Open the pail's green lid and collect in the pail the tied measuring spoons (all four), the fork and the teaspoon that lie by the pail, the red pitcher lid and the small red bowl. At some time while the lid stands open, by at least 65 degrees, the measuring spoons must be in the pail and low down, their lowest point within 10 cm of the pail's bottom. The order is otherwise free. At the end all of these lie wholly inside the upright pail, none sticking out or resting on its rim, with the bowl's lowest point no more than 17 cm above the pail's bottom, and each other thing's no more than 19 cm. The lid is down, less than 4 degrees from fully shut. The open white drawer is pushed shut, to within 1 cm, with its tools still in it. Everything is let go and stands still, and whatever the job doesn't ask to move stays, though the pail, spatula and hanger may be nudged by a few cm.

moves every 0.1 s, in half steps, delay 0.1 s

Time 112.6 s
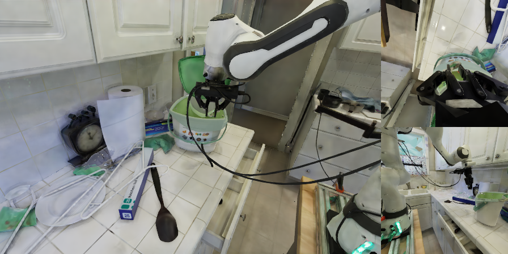C530 R524579417505597523401503511031e618474344

R486500517502446504490
R488500518502446504490
R487502520502446504490
R492504526502448504490
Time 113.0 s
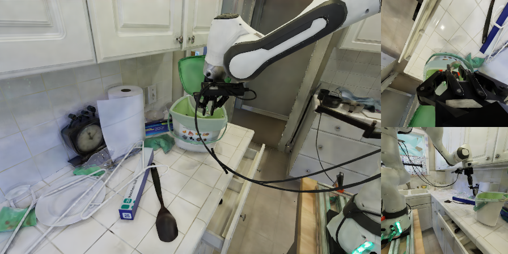C530 R521578418498597523402502482031e618474344

R495504533501448503490
R502504543501446503490
R504504551501446503490
R507502558502446504490
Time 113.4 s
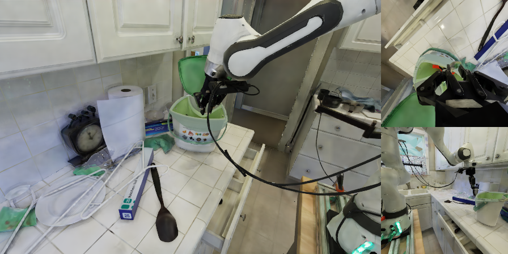C530 R520579422491598520412502453031e618475346

R506500562502446504490
R506500562501446503490
R505500564501446503490
R504500565501446503490
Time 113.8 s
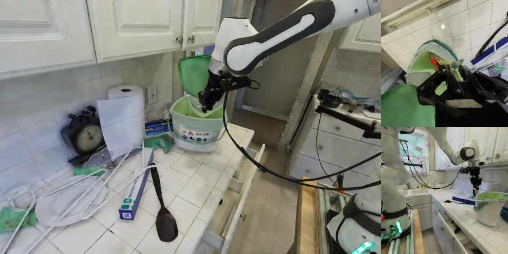C530 R521579428487598516426501432031e618475349

R504500565501446503490
R505500564502448501490
R508500563500448500490
R511512563501448498490
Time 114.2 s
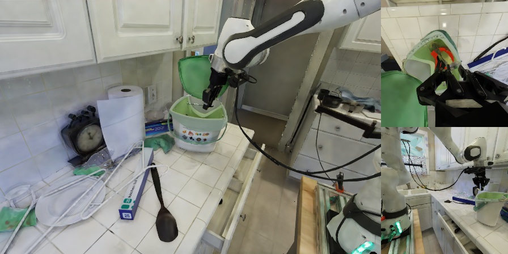C530 R522579438482598511451501413031e617477355

R511526566499450497490
R510552560501462496490
R507574553502474494490
R505564539503484495490
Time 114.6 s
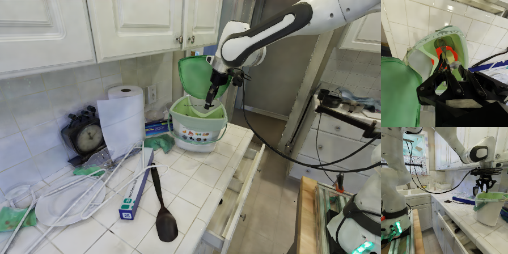C530 R523585444482598506471501404031e616480362

R504568541506488494490
R503572546511490495490
R504552541511494498490
R504552541511496498490
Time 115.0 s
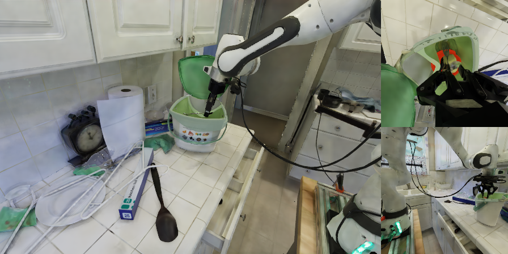C530 R524596447484599505477501403031e613484369

R505550539510498500490
R505552542510498500490
R504554541510500500490
R504556541508500498490
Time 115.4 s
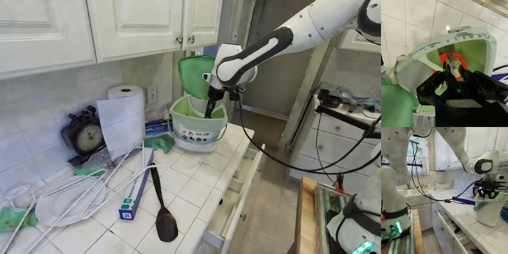C530 R525602450484599505478502403031e612487373

R502554540507500500490
R501538534507500500490
R500524529509500501490
R500512524510500500514
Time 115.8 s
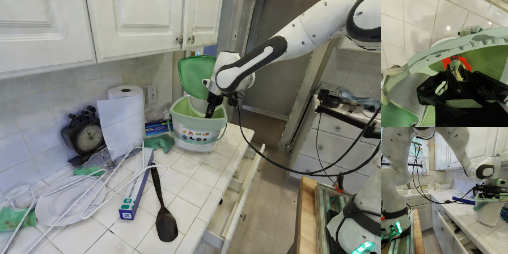C530 R525610452484599505478501402030e611490377

R501504523510500500512
R503500521508500498512
R503500521508502498505
R502502516507502500500
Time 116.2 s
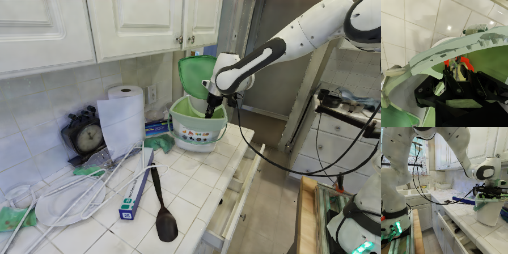C530 R525610453484599506479503402042e611491378

R500502507
hold
hold
hold
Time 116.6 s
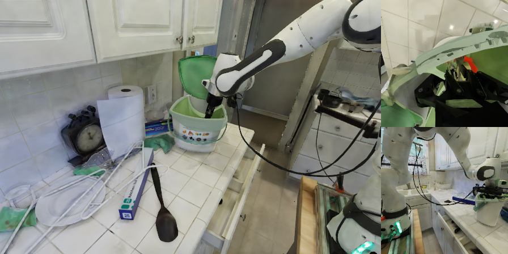C530 R525610455484598509478505403041e610491378

R504500498
R504500498
R502478494
R499456487
R497426479
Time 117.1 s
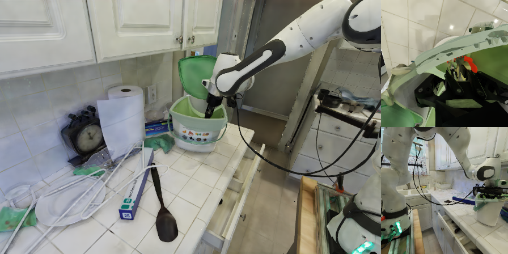C530 R524610455484598509478506403041e611490377

R497402469
R506384448494500501500
R514374432489500502500
R524374422488500504500
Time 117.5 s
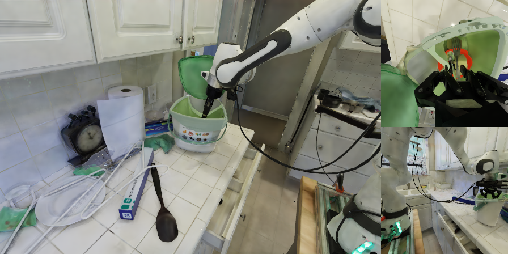C530 R521595453482598511477507403041e613486371

R529380418488498504500
R530402424489496502500
R529422433492496502500
R525454449492496502500
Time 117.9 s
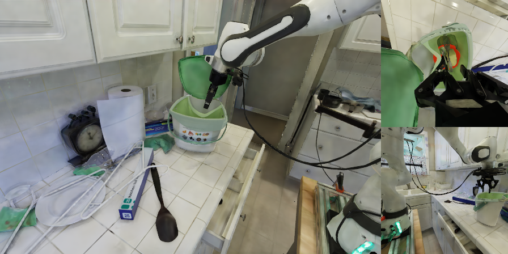C530 R523581446480598509476504403041e616480362

R521478461493494500500
R517494471491494499500
R514498476491494499500
R512498479492494502500
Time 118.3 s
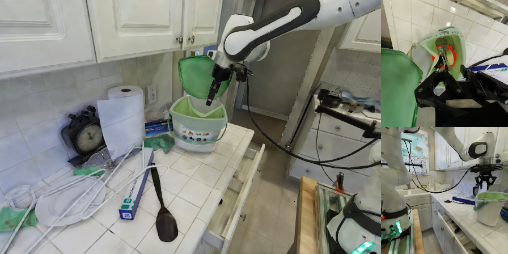C530 R524577443481598509476504403041e618477357

R509496480492494502500
R508494484494496501500
R505494489
R503494492
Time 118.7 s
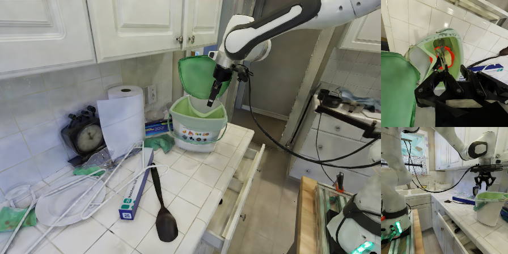C530 R525577441480598505478501403041e618477356

R501498496
hold
hold
hold
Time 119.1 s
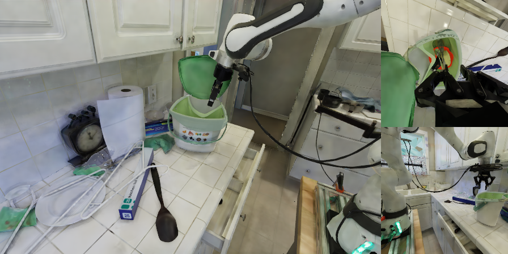C530 R526576440480598505478500402041e619477355

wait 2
R520488513503502507494
R541476525504502512494
R565464537507504519485
R579458544509506523489
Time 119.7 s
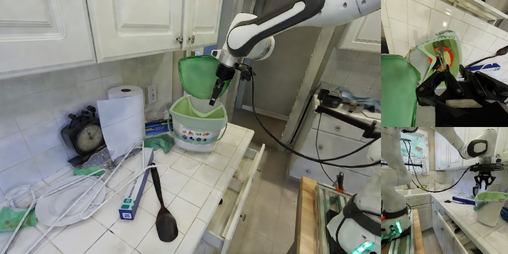C530 R528575441477597504478498403034e620476354

R583456544513506523492
R564468531512506518500
R560468529513506516489
R562466530512504518489
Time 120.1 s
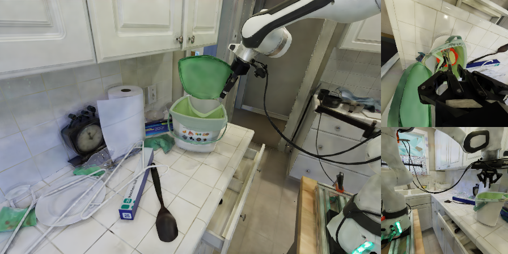C530 R540568448465593507475498403022e624474346

R570462535513506521492
R560470533510504517500
R561470539509506516491
R560470543509504516491
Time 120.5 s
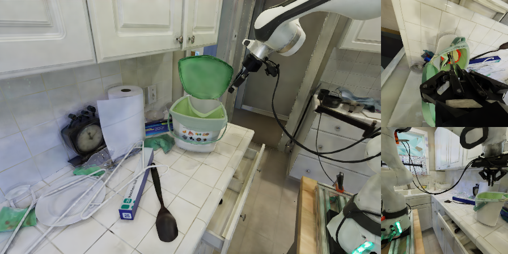C530 R550563452456589512473499404011e626473342

R566466549509504518493
R552474538507504514500
R546476546504504512500
R540476556503502509500
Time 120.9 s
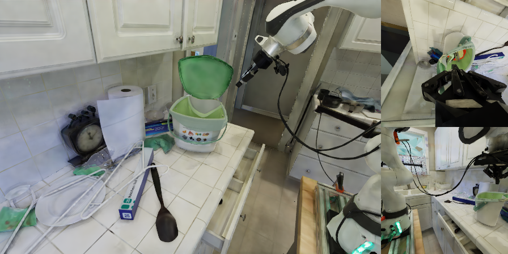C530 R558559459450585516471501404003e628472341

R538474569502500511490
R533474587502500511497
R525478602500500510497
R516486608499500509500
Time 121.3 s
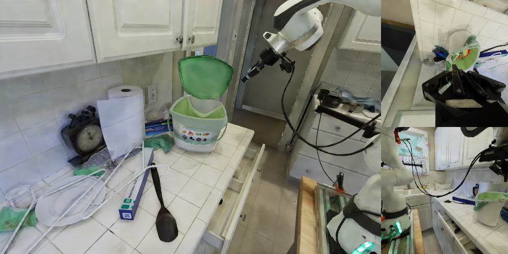C530 R564554467446582519469502405001e629473343

R503488613499498509500
R494490616500498507500
R490492607498498506500
R461498590
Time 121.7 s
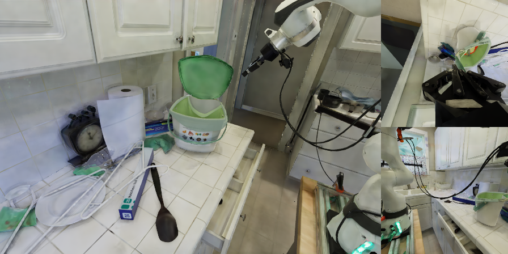C530 R566551480443579521468502405001e629475353

R435502572
R438506552
R424510540
R417510538
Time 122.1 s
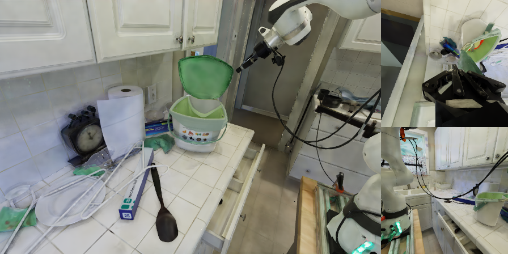C530 R558549488440577519470500405001e628478362

R433510534
R436510512499504494500
R439510490501506496500
R455510489502506494500
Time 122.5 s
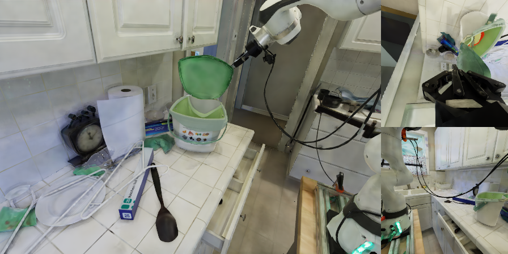C530 R548549487439577517472499404001e626479364

R470512465502506494500
R489512442502506494500
R501512421502506494500
R506508431502508494500
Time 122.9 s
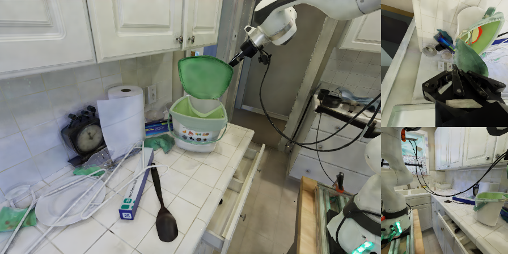C530 R543549480440578517472499404001e625478361

R501514423501508496500
R496520417502508497500
R490528408501508498500
R492526427501506498500
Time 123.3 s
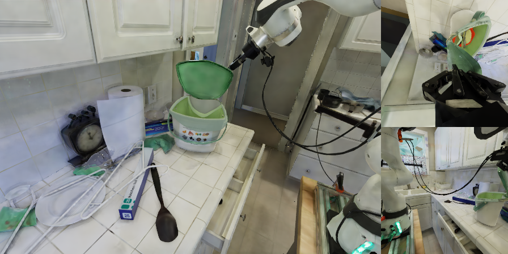C530 R542550469440578517471499404001e626475351

R493534428502506497500
R495542429504506498500
R494552423504504498500
R495542439
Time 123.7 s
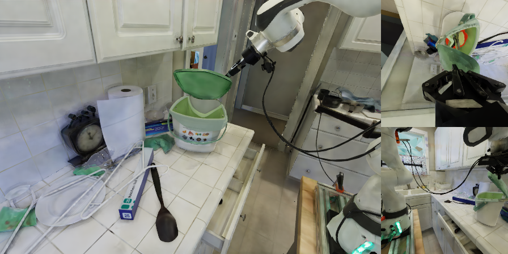C530 R540555458441579517471498404001e626473344

R498550443
R497556447
R495568443
R496558456
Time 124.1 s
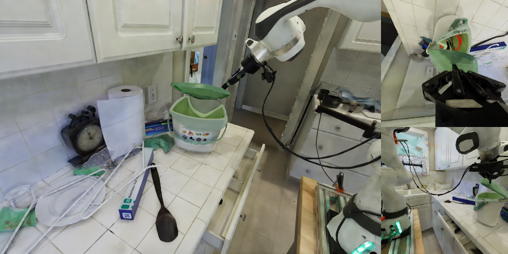C530 R539562450441579517471498404001e626472340

R497564462
R498568467
R497570472
R497572479
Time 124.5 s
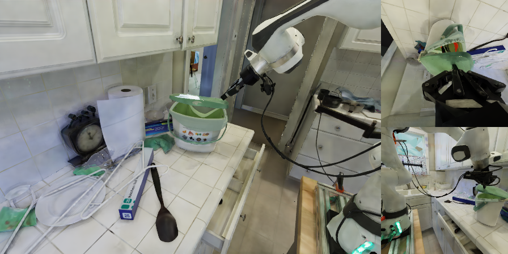C530 R539573442441579517470499405001e626472339

R495572487
R494564498
R494558506
R493540510
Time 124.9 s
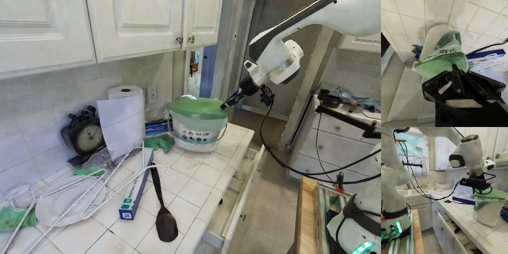C530 R539581439441579518470499405001e625473341

R492526512
R492514512
R490506510
R503488509502504497500
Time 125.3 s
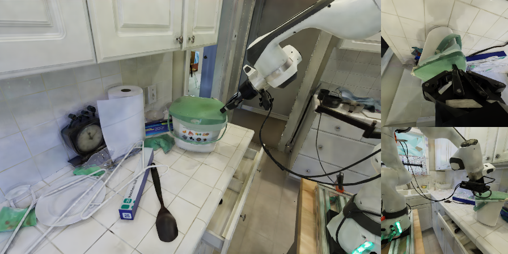C530 R539584439441579517470499405001e624473342

R514470507503504495500
R538448501498508489500
R561428495495510482500
R567432487493512478500
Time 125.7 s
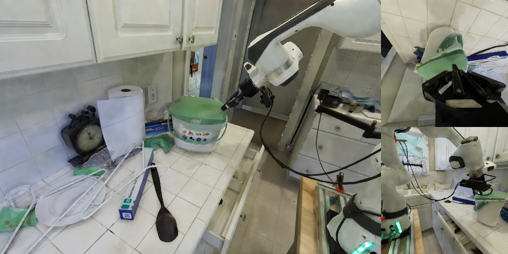C530 R541580440443580519469501405001e625473340

R567446480492512480500
R551470479491510484500
R534490482493506488500
R523502487494504491500
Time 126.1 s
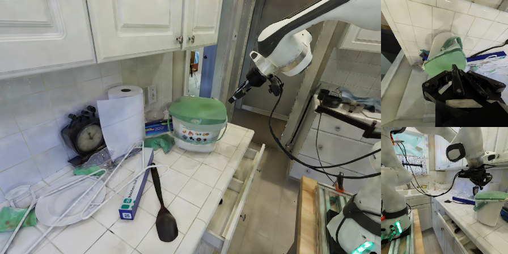C530 R547572439450584520464501407001e628472331

R516506491496502492500
R513506495496502495500
R512504496496502495500
R511502495
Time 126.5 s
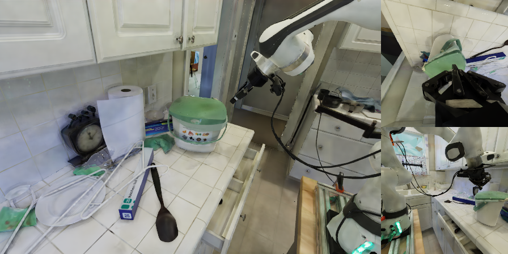C530 R549572439452585520463501407001e628472330

R507500497e492500490
R502498497
hold
hold
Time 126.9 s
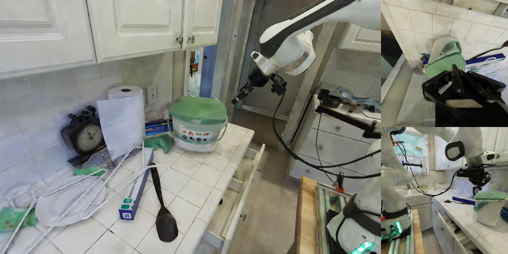C530 R550573438453586519463501407001e628472329

hold
hold
hold
hold
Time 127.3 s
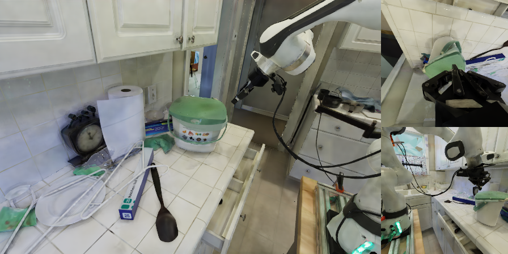C530 R550572438453586519463501407001e627472329

R504504505e499500504
R520518516499502497500e497500515
R545540533500506490500e495500533
R573568552498510482500e493502556
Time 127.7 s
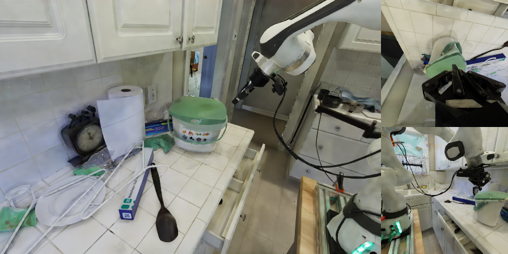C530 R552573439454587520462501408001e627472330

R599596572498514474500e493504582
R620620586499516470500e493508606
R636638592500516468500e498514627
R645652589500516468500e504522640
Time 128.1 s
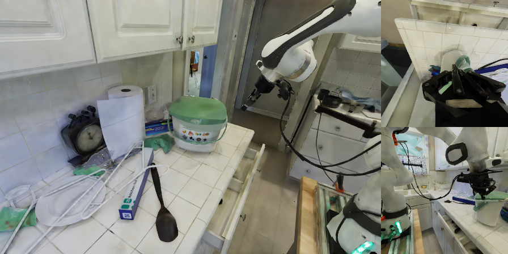C530 R568585446466592520456504410001e627472337

R649662579500514468500e513530649
R644670566499512473500e520540652
R634674548499508477500e531550654
R621674531497504483500e545560651
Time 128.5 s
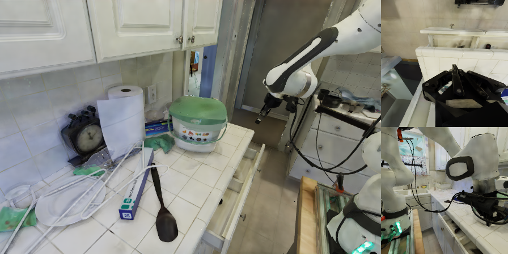C530 R593607456484597520450510414001e629475355

R605674513498502489500e557568645
R583670496498498496500e565576636
R561662478498498503500e570582625
R542652463496496509500e572586611
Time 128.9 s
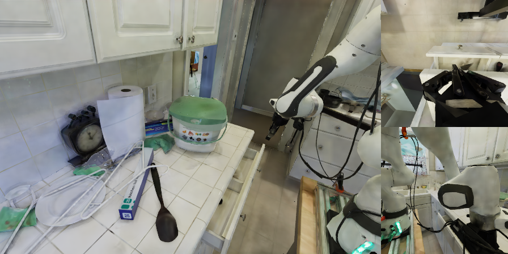C530 R614634455493598516449510415001e638485375

R524638454497496515500e572586597
R508620450498496518500e569584583
R494602448499496519500e562578569
R486584452499496519500e554570556
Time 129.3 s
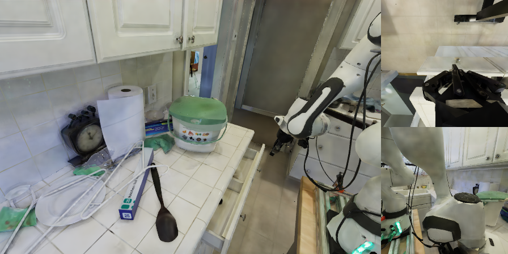C530 R620650447488598513449505414001e647493385

R481564460500496517500e541558542
R480544477500496514500e528544531
R480528491502498511500e514530522
R480516501504496508500
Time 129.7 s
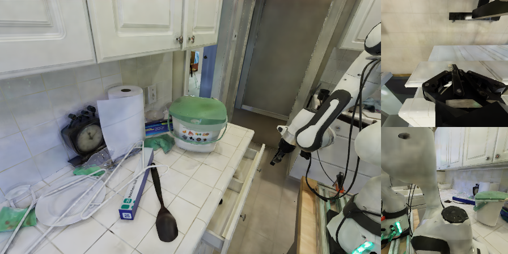C530 R620659440482598510449499414001e654500391

R479510505506496506500
R482508505504496505500
R483508503504496505500
R483508503504494505500
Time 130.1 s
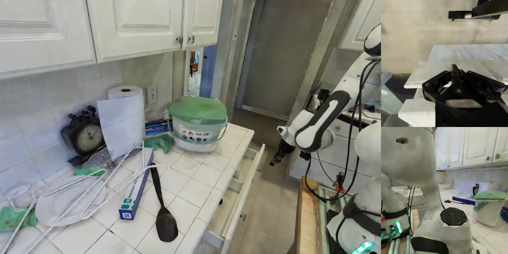C530 R619659441481598511449500414001e655501391

R486508503503496502500
R490508500
R494506501
hold
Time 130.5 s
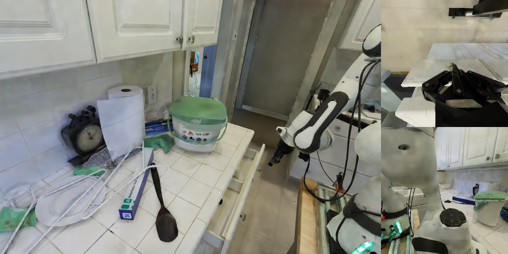C530 R617660441479597512450500413001e655502392

R503500502
R505500503
R505498503
R503498502
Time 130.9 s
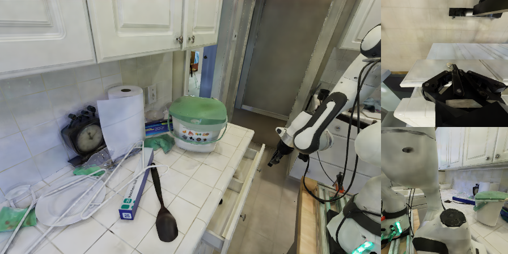C530 R617661441479597512450500413001e654502393

hold
hold
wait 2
R500524500
R499550502
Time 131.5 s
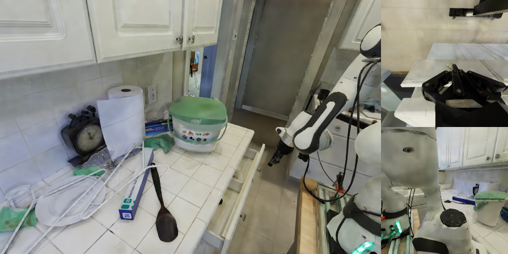C530 R618661441480597512450500413000e653504394

R494578506
R484600509
R483596510
R472576517
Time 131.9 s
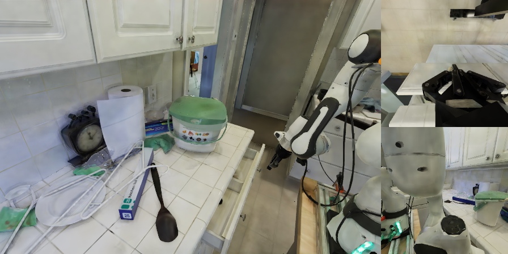C530 R617670441481597512450501413000e649509399

R464552524
R455530530502500504500
R448516535503500507500
R436510537502502508500
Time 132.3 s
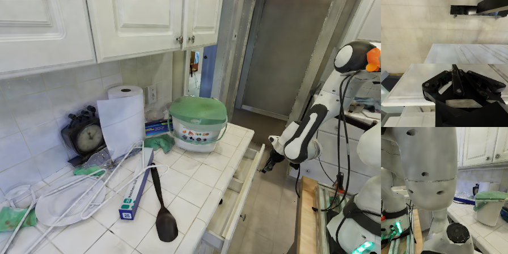C530 R613676444480597512451501413000e646516403

R422508544503502509500
R431508538503502509500
R430506539503502509500
R434506537502502508500
